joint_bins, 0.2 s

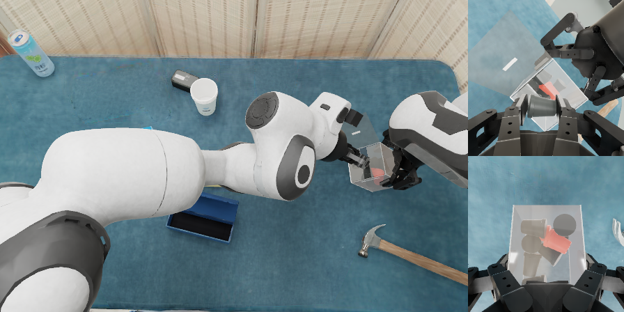R joints -21 21 6 -121 17 135 12, 547 -366 97, -1 26 -97, -100 -6 -1, 76. L joints 1 50 -48 -102 -11 168 -22, 550 -290 138, 6 -70 -71, -65 -57 51, 35. Camera 245 -27 865, 38 2 -93, 4 -100 0

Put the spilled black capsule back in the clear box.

128 128 128 128 128 128 128 106 129 129 126 128 133 129 126 0
